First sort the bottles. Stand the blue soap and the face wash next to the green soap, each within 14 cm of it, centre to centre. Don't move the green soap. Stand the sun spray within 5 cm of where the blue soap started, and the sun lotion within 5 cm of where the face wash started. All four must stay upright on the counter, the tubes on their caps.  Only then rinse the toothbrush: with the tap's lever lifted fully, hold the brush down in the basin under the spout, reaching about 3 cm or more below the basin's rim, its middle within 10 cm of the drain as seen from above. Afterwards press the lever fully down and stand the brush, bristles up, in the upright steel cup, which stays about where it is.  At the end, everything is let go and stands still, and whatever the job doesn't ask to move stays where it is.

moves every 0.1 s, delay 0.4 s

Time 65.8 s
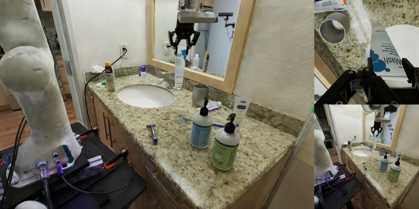C526 R531529439496598520402500481050e428446372

R528508447501504500490
R528509448500504500490
R527510448501504500490
R527511447501504500490
R526512446501503500490
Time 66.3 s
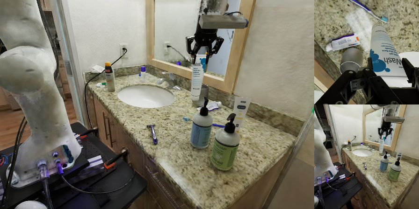C526 R546534410498598520401500489050e433447369

R526513448500503500490
R522516455501503500490
R519518461501502500490
R513523475
R510526485
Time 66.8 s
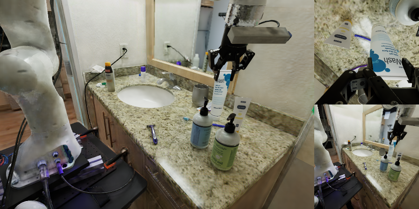C526 R562543377499598520400499497050e445451367

R504522496
R502515498
R501507500
R501506500
R501503500
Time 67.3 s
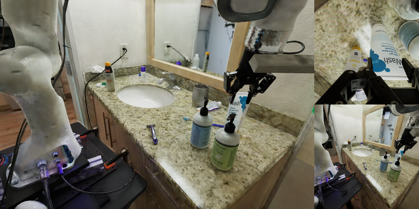C526 R568556365498598520400499499050e454455366

hold
hold
hold
R501500500500500499529
R501499500500500499529
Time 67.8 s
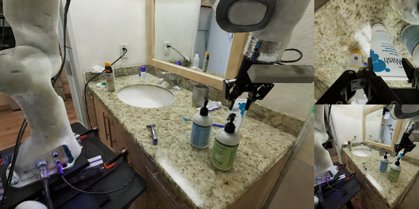C526 R568559365499598520400499499050e456456366

R501499500500500499529
R500498500500500499522
R500489499500500499513
R500482500
R499472500
R499468499
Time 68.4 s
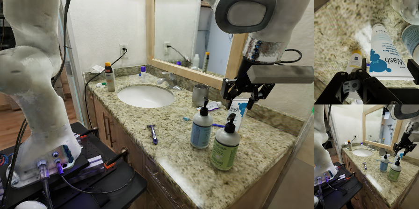C526 R568560365499598520400499499071e455456366

R500475501
R502484503
R509498511499501501500
R514504519498502501500
R522508529497502500508
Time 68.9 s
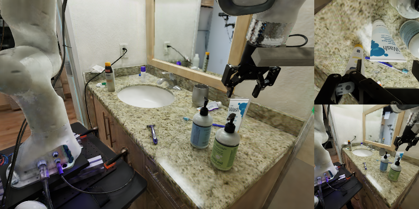C526 R568549365500598521400500499080e453455366

R526509534496502500508
R525507531496502500507
R521506526497502500500
R513502516
R509500510499501500500
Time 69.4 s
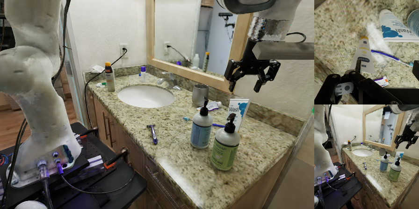C526 R576550377500599517400500501088e458458369

R504499503
R502498501
R500498499
R499497499
R499498499
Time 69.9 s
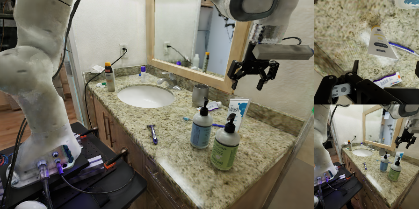C526 R583553386500599514400500503088e464463373

R499498499
R500498499
hold
hold
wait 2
R500505500500505500500
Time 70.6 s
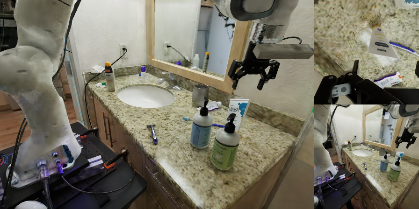C526 R583552386500599514400500503088e465464374

R501511501500510500500
R502521501500512499492
R502527502500513499492
R502528501500508500492
R502524501
R502515501
R502510501
R501504501501499499460
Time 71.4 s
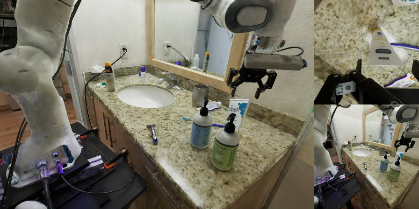C526 R583563386502599513403499522080e465464375

R501502501501499499460
R501500501500500499460
R501500501500500500460
R500500501500500500460
R500501500500500500460
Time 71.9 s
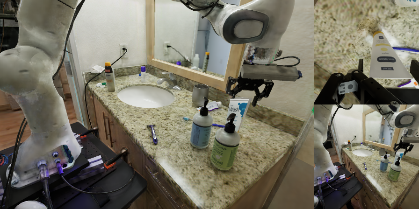C526 R583567386502599513402499522070e467466375

R500501500500500500460
R500501500500500500460
R500493501
R500486501
R494471506
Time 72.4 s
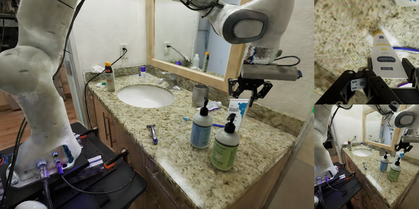C526 R583567386503599513402500522051e466465375

R487463510
R475465521
R467473528
R459480536500499500490
R458481538500498499490
R457483538
